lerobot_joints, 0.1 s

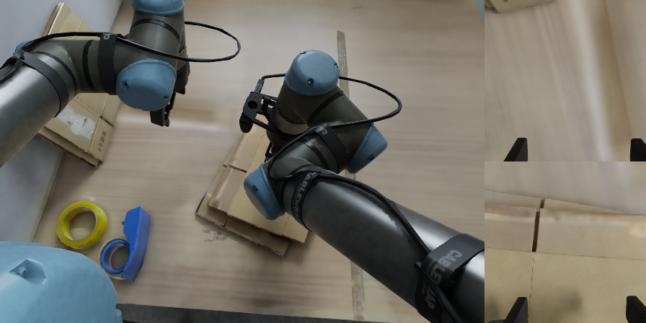R joints -44 -109 -110 -44 96 -35, 479 36 67, 3 19 -98, 99 -17 0, 88. L joints -84 -99 -108 -61 99 -74, 532 272 140, 3 17 -98, 99 -17 0, 88. Camera 130 27 765, 42 10 -90, 15 -99 -4
{"right_j1.pos": -44.4, "right_j2.pos": -109.2, "right_j3.pos": -109.9, "right_j4.pos": -43.6, "right_j5.pos": 96.3, "right_j6.pos": -34.5, "right_grip.pos": 100, "left_j1.pos": -83.8, "left_j2.pos": -99.4, "left_j3.pos": -108.4, "left_j4.pos": -60.6, "left_j5.pos": 98.6, "left_j6.pos": -74.2, "left_grip.pos": 100}

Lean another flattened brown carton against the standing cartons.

{"right_j1.pos": -47.7, "right_j2.pos": -102.7, "right_j3.pos": -117.0, "right_j4.pos": -46.1, "right_j5.pos": 94.2, "right_j6.pos": -35.6, "right_grip.pos": 100, "left_j1.pos": -86.5, "left_j2.pos": -101.2, "left_j3.pos": -111.0, "left_j4.pos": -58.1, "left_j5.pos": 92.6, "left_j6.pos": -74.5, "left_grip.pos": 100}
